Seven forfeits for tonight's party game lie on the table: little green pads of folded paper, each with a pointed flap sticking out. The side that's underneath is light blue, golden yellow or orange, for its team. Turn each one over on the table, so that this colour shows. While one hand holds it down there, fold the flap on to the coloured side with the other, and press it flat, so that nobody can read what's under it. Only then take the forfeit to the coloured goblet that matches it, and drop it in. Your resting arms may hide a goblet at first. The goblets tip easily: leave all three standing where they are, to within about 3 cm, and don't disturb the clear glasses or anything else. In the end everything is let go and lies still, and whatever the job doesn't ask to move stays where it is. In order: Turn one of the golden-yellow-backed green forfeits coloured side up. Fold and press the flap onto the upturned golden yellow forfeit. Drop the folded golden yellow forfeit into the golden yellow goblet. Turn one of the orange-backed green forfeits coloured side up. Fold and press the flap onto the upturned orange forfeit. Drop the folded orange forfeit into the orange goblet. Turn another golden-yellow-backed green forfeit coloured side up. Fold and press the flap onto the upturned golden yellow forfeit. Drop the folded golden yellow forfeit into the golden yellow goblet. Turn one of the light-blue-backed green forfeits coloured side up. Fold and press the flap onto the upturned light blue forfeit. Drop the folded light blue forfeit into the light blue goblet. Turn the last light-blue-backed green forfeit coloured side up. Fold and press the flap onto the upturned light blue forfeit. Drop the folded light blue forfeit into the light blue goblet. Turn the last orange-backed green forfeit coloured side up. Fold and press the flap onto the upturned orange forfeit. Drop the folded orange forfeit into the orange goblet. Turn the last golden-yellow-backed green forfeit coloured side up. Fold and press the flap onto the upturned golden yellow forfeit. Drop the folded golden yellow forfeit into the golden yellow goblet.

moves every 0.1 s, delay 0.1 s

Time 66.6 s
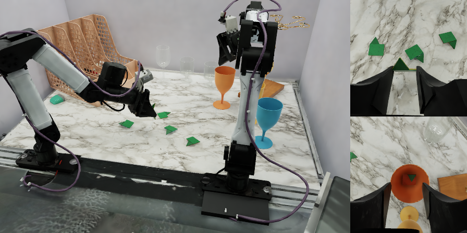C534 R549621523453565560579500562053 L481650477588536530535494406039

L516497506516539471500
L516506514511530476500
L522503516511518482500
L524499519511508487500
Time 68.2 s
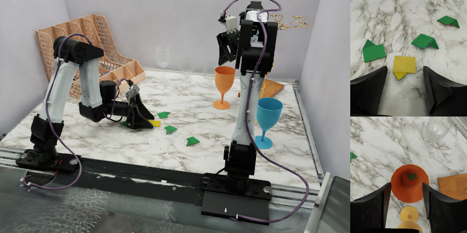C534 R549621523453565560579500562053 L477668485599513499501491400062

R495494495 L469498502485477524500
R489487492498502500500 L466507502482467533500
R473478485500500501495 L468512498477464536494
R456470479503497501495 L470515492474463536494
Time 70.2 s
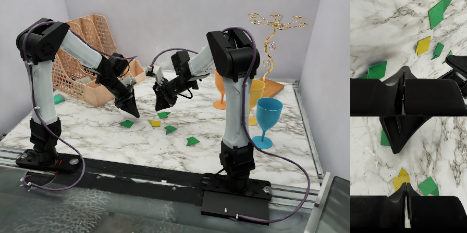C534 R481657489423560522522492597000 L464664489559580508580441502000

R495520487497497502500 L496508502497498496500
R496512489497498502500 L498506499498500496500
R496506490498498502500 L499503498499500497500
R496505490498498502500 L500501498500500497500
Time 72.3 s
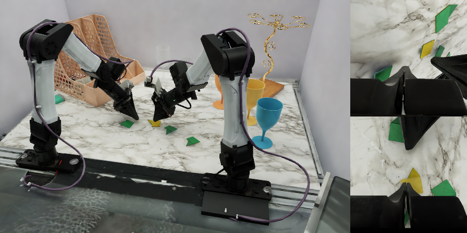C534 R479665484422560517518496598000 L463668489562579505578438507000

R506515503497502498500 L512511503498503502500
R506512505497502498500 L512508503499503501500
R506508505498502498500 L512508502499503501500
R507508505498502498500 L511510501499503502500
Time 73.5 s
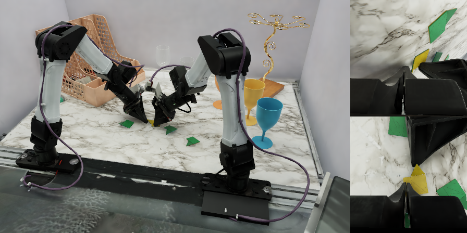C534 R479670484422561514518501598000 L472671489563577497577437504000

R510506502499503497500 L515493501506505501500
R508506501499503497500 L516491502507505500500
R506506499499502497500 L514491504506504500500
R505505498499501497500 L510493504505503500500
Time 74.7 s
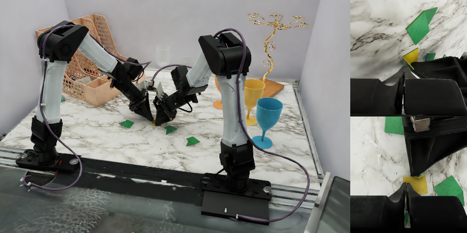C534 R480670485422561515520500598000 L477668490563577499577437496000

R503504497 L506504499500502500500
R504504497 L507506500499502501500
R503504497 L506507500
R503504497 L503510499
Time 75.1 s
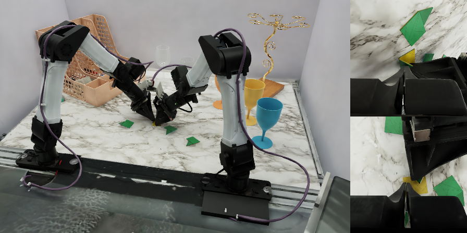C534 R480670485422561515520500598000 L479668490564577499577436494000

R503504497 L500512497497501502500
R503504497 L499511498498500502500
R503504497 L499510498
R503504497 L498507498
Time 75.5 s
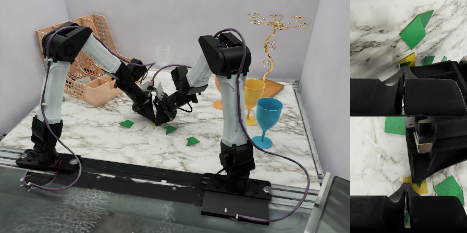C534 R480670485422561515520500598000 L480670490563578498577437494000

R503504497 L498507498
R503504497 L498507498
R503504497 L498507498
R503504497 L498507498
R503504497 L498507498
R503504497 L499506498
R505500494 L496500498500500500500
R507495491 L494494499501499500500
R511490488497500493500 L482490497501498500500
R514486484494499488500 L469486495501497500500
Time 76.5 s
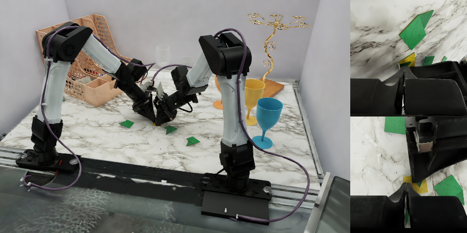C534 R481670484423562516520500598000 L480670490563577498577437494000

R512485487494494479514 L449483488500499500500
R507483493495489472508 L436480484499502501500
R494478505501486474531 L429474484499504499500
R485481507503485477521 L429470481499507497500
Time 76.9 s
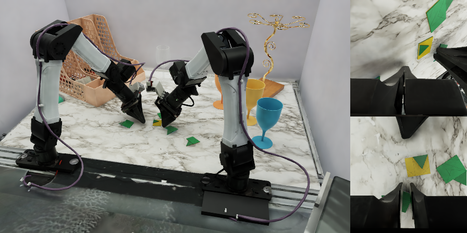C534 R488668483439578512520501598012 L467668487561579498579439496000

R483490503503487482540 L435472480499508497500
R483493504502489486523 L441474480498508497500
R481491507504491493526 L453478482498506497500
R478489509504492499510 L461481483498504496500
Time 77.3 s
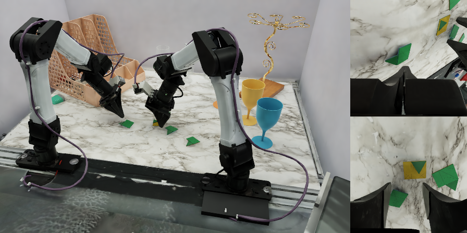C534 R486668484457590506510498599054 L447662487561580498579440493000

R478487508504494503507 L473483488498502496500
R478486507504495506500 L481484491499500495500
R477485507504495507500 L490486492499499495500
R477484506504495508500 L496486492499499495500
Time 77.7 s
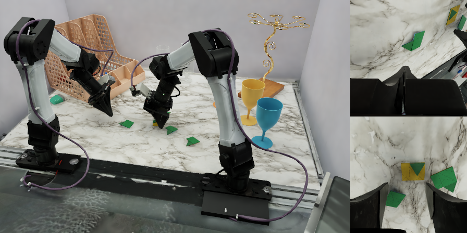C534 R486669485461592506508497600062 L438660486560580498580440492000

R477484506504495508500 L499487492499500495500
R477484506504495508500 L500487492499500495500
R477484506504496508500 L500488492499500495500
R479485506504496507500 L501488493499499495500
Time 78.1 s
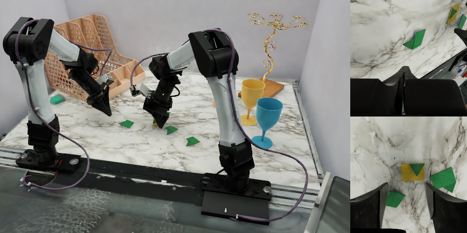C534 R485668485461592506507496600062 L438660486561580498579439492000

R483488504502497506500 L501490494499499496500
R489492503501498505500 L501494494
R494495502501499504500 L500498495
R498499501 L499501497
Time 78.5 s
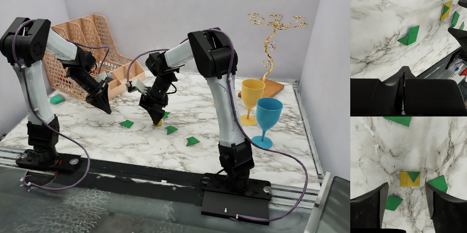C534 R480665486456590507504494600062 L438657485564577498577436492000

hold
hold
R503501499
R503501498
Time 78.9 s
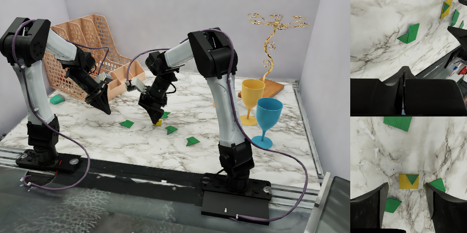C534 R479664487454589507503494600062 L438657484564577497577436493000

R504501498
R503501498
R503501498
R502500498
hold
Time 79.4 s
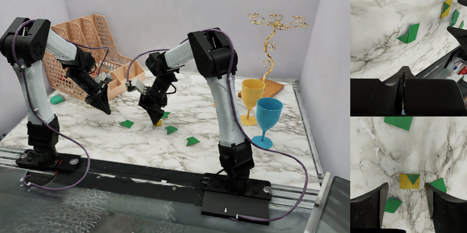C534 R479665486455589507503494600062 L438657484564577497577436493000

hold
R501498501
R501498501
R500498501
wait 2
R502504502499501499500
R503509504
R503512505498501498500
R502513504497501498500
R502516505497501497494
R502519505497501497494
R503521506496501497495
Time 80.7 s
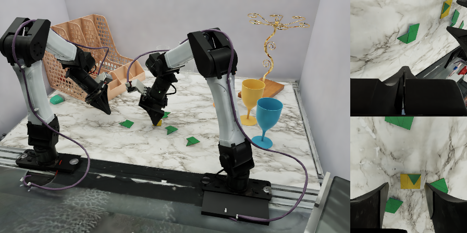C534 R480666486455589506503495600059 L438657484564577497577436493000

R502519507497502497500
R502516508497501497500
R501514508498501498500
R501512508
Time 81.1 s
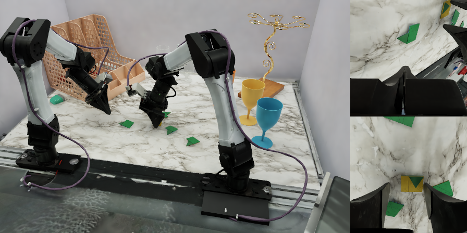C534 R480669486457590504503497600057 L438657484564577497577436493000

R502511506
R502511505498501498495
R502511505498501498495
R502511505
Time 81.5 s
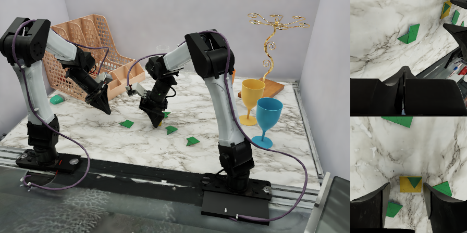C534 R480669486457590504503497600054 L438657484564577497577436493000

R502510505
R502509504
R502505502
R501502501500500499483
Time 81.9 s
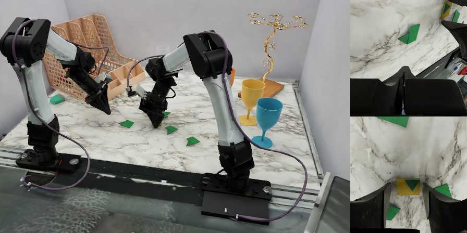C534 R480671488457590503504499600052 L438657484564577497577436493000

R502502499500500499483
R502502499500500499487
R502502499
R502502499
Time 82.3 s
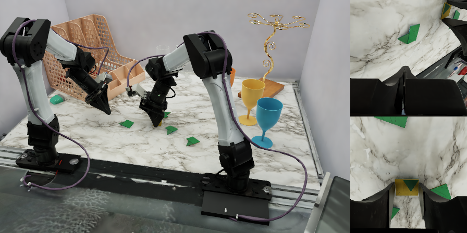C534 R480671488457590503504498600039 L438657484564577497577436493000

R502502499
R502502499500500499506
R502502499
R501502499
R502502499
R501502499
R501502499
R501502499
R501502499
R506491491496500498500
R511480484493500496500
R516458482492500496500 L500500498499500501500
R519437483492500497500 L499500496
R521414492496503502500 L499496492497505504514
R522397500501507507500 L499491488496510506506
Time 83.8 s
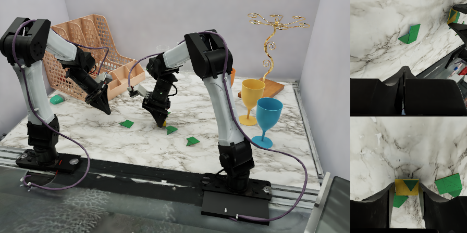C534 R485669483464593495504507600039 L438657484563577497577437493000

R530394502503513510500 L499489487497523512517
R536399500503516512500 L499489487499536516508
R543411498503521515500 L501493490501547520528
R546418498503524517500 L499497490502553522519
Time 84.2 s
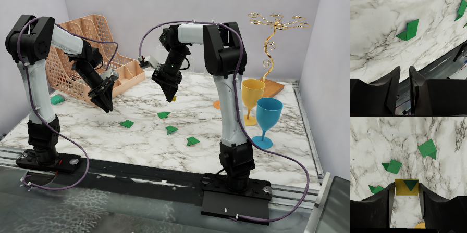C534 R496641489460592506517501599039 L439654485554583487580444478019

R552425499505528519500 L498500493505555523528
R554427502507530520500 L498500496508555523515
R558433504510531521500 L499500498511554522520
R561438506513532521500 L500500502514554520510
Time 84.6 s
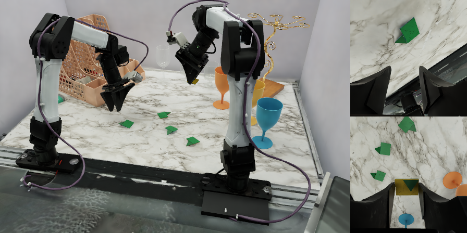C534 R517624492456587523545499589039 L444655487526593473567462436050

R564447507515532520500 L502502503517554518510
R567455509518532518500 L504503506519553516500
R568468510519529516500 L507504506520552514500
R569476512520527513500 L511504508521550511500
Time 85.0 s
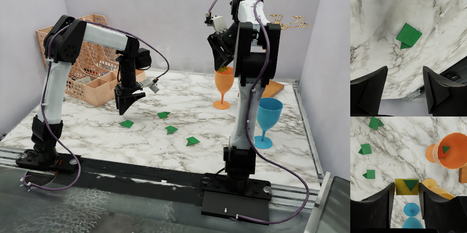C534 R543613493460578549575498566039 L449657487500599483529483406061

R561488511519521510500 L511507507520545508500
R554496511518516507500 L508508503519541506500
R538503509515508505500 L504506500516533504500
R527505509513503504500 L505501500514528500500
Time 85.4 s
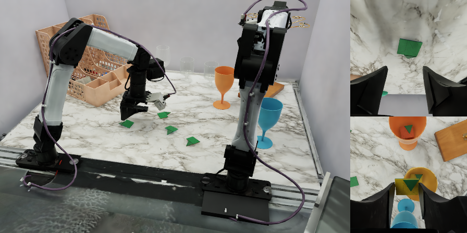C534 R567617493472571564591498542039 L453662485489599500488499401061

R514504507510500504500 L505499500510519499500
R505505506507498504500 L502501498506512500500
R498499506507497503500 L500499499504507501500
R495495507507496503500 L497498499502504501500
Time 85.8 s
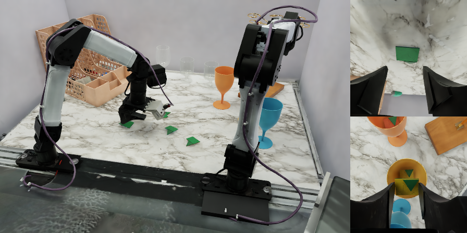C534 R574623492475570567593499536039 L454664484489599509471505404061

R494490508507496503500 L496496499502503501500
R494487508508496502500 L496496499502503501500
R494487508507496503500 L495496498501503502500
R494487508507496503500 L495495498501503502500
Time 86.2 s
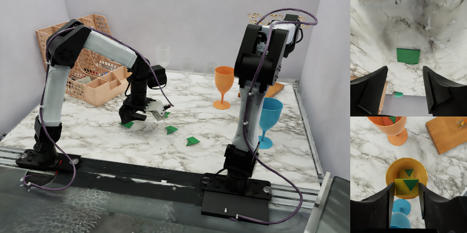C534 R574624492474570567593500537039 L455665485490599510470506405061

R495488507506497502500 L496495498501503502500
R496490506505498501500 L497495498
R498492504504499501500 L498495499
R499493502 L498496499
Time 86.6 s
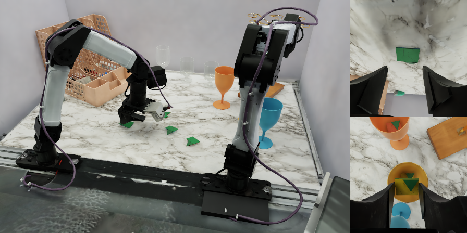C534 R573623494471566569592500539039 L454664484489599511468507406061

R499495501 L498498499
R500496499 L498500499
R501497499 L498501498
R501497499 L498501499
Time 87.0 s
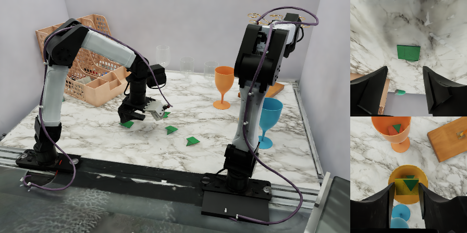C534 R572622494470565570592500540039 L454663485490599512467508406061

R501497499
R501497499
R501497499
R501497499
R500498499
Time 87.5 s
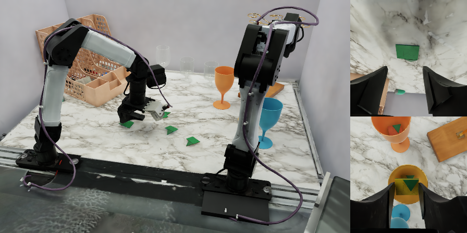C534 R572622494470565570592500540039 L454663484489599512467507406061

hold
hold
hold
hold
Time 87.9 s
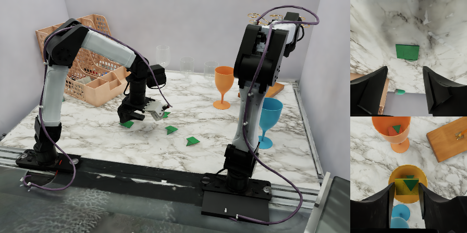C534 R572621494470564570592500539039 L454663484489599512467507406061

hold
R501501500499500499514 L500507500499499501500
R501501500499500499514 L500512500498499503500
R501501500499500499512 L500516500497499504500
R500503499 L500516500497499504500
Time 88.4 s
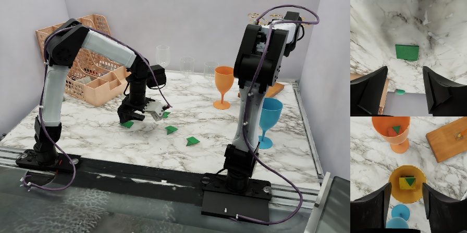C534 R572620495470564571592499539052 L454664484488599511467506406061

R500504499 L501513501498499503500
R500503499 L503510502499499502500
R499503499 L504509503
R499503499 L504510503499499502500
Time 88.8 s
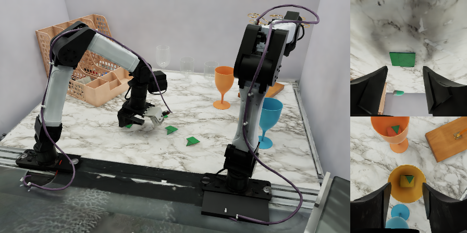C534 R573620494471565571592499539053 L452668483483598508467502406061

R499502500 L505509504
L506507504
L507504505500499499495
L507502505501499499495
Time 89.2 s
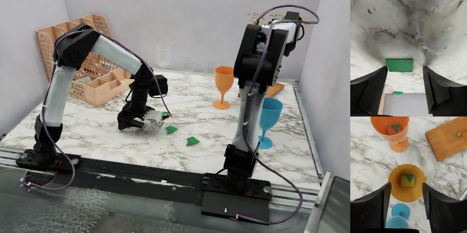C534 R573621494471565570592499539053 L452671483480598506467499406061

L508501505
L507501504
L507501505
L505501504
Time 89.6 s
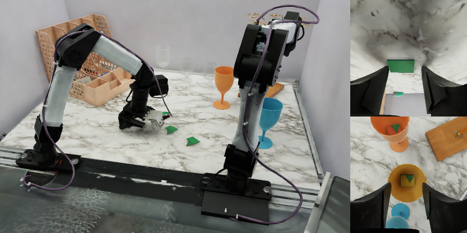C534 R573621494471565570592499539053 L452671483481598506467500406057

L503501503500499499495
L501500501500499499495
hold
hold
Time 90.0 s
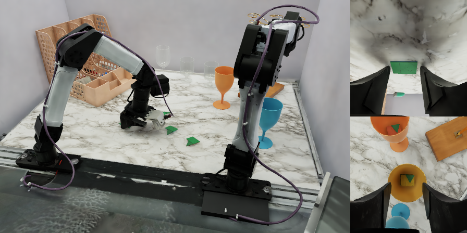C534 R573621494471565570592499539053 L453671484481598506467500406052

hold
hold
L502500500500500499482
L502500500500500499482
L501500500500500499487
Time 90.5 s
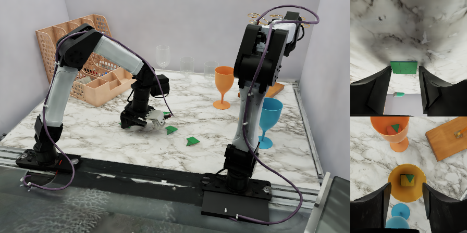C534 R573621494471565570592499539053 L453671484481598507467500406043

hold
hold
hold
L501500500500500500506
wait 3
L502489495498500500500
L503478490495500501500
L521464490490498487500
L534453489486497474500
